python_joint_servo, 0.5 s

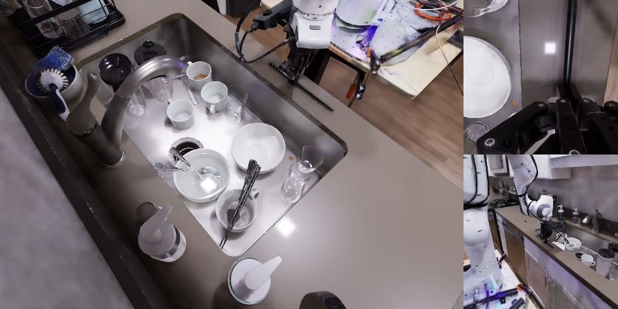R joints -10 9 19 -148 -7 156 -73, 434 82 13, -2 1 -100, -100 1 2, 7. Camera 903 339 536, -31 -34 -89, -74 67 0
arm.servo_j([-0.171, 0.162, 0.325, -2.576, -0.125, 2.725, -1.274])
arm.gripper.move(0.007)

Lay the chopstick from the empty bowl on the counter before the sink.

arm.servo_j([-0.186, 0.144, 0.325, -2.592, -0.146, 2.739, -1.258])
arm.gripper.move(0.000)
